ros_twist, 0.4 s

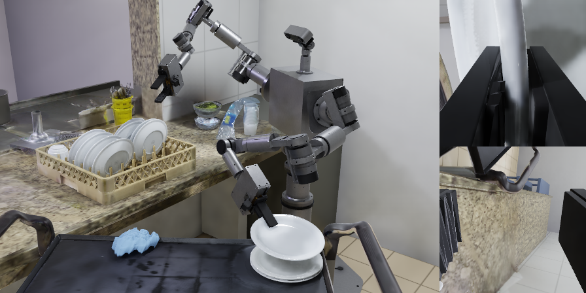R 528 -65 388, 63 67 -39, 27 28 92, 51. L 361 595 145, -19 82 -53, 11 -52 -85, 8. Camera 928 1741 844, -32 -88 -34, -94 34 0

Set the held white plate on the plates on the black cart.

right_twist: {linear: {x: 0.000, y: 0.000, z: 0.000}, angular: {x: 0.00, y: 0.00, z: 0.00}}
right_gripper: {position: 0.052}
left_twist: {linear: {x: 0.002, y: -0.002, z: -0.046}, angular: {x: -0.01, y: -0.02, z: 0.03}}
left_gripper: {position: 0.000}
